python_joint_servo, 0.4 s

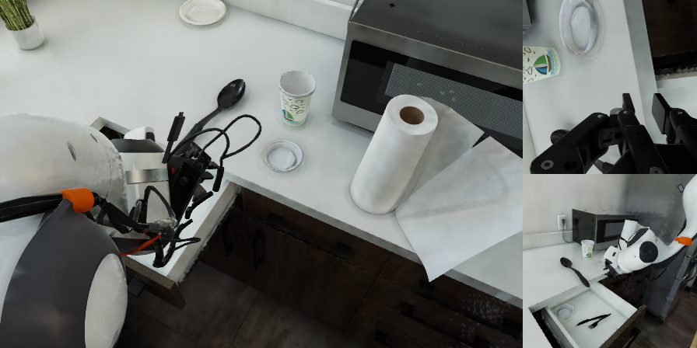R joints 28 11 3 -132 -96 145 39, 560 235 46, 73 -22 -64, -62 16 -77, 25. Camera 164 -146 794, 49 30 -82, 52 -85 0
arm.servo_j([0.481, 0.198, 0.047, -2.307, -1.670, 2.531, 0.676])
arm.gripper.move(0.025)

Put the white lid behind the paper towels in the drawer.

arm.servo_j([0.396, 0.250, -0.021, -2.233, -1.771, 2.532, 0.742])
arm.gripper.move(0.026)
